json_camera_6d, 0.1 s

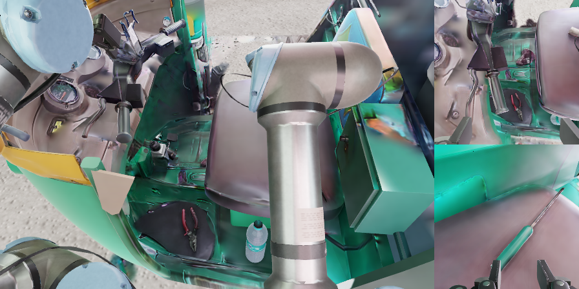R 272 -25 1051, 47 87 13, -68 45 -57, 41. L -238 -173 582, 8 21 97, 100 5 -9, 87. Camera 840, -5 -67 -74
{"right": {"position": [0.272, -0.025, 1.051], "rotation": [0.560, -0.183, -0.808, -0.683, 0.451, -0.575], "gripper": 0.041}, "left": {"position": [-0.238, -0.173, 0.582], "rotation": [0.064, -0.976, 0.208, 0.995, 0.046, -0.088], "gripper": 0.087}}

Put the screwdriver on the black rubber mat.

{"right": {"position": [0.281, -0.018, 1.060], "rotation": [0.388, -0.122, -0.914, -0.799, 0.450, -0.399], "gripper": 0.040}, "left": {"position": [-0.238, -0.173, 0.582], "rotation": [0.064, -0.976, 0.208, 0.995, 0.046, -0.088], "gripper": 0.087}}
